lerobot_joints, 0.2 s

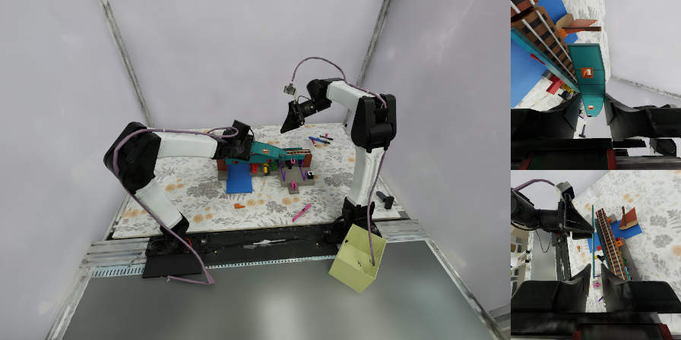R joints 9 106 98 -61 -63 -38, 349 -98 237, 2 91 -42, 88 -21 -43, 20. L joints -47 82 50 -5 -28 -102, 329 35 173, 84 -18 -52, 47 -24 85, 49. Camera -381 67 707, 73 -6 -69, -8 -100 0
{"right_j1.pos": 9.2, "right_j2.pos": 106.2, "right_j3.pos": 98.0, "right_j4.pos": -61.2, "right_j5.pos": -62.8, "right_j6.pos": -38.4, "right_grip.pos": 23, "left_j1.pos": -46.6, "left_j2.pos": 82.1, "left_j3.pos": 50.3, "left_j4.pos": -4.8, "left_j5.pos": -28.4, "left_j6.pos": -102.1, "left_grip.pos": 56}

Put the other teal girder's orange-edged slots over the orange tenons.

{"right_j1.pos": 9.2, "right_j2.pos": 106.2, "right_j3.pos": 98.0, "right_j4.pos": -61.2, "right_j5.pos": -62.8, "right_j6.pos": -38.4, "right_grip.pos": 24, "left_j1.pos": -47.4, "left_j2.pos": 84.5, "left_j3.pos": 52.7, "left_j4.pos": 1.3, "left_j5.pos": -30.0, "left_j6.pos": -103.8, "left_grip.pos": 7}
